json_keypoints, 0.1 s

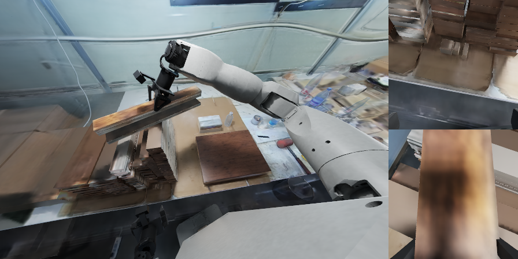R 593 27 523, -10 63 -77, 99 13 -2, 56. L 275 202 181, 70 -6 -71, -9 -100 0, 89. Base. Head -25 52. Camera 179 26 825, 57 -26 -78, -42 -91 0
{"right": {"points": [604.5, -49.3, 615.4, 555.2, 21.8, 524.0, 630.2, 31.6, 522.5]}, "left": {"points": [190.8, 209.9, 266.1, 270.4, 147.8, 181.2, 279.9, 256.7, 180.9]}, "base": [0.0, 0.0, 0.000], "head": [-0.434, 0.901]}

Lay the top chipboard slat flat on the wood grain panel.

{"right": {"points": [605.0, -49.8, 619.8, 576.3, 24.1, 528.1, 611.2, 28.7, 527.6]}, "left": {"points": [190.7, 209.8, 265.7, 270.4, 147.8, 181.0, 279.9, 256.7, 180.7]}, "head": [-0.434, 0.899]}
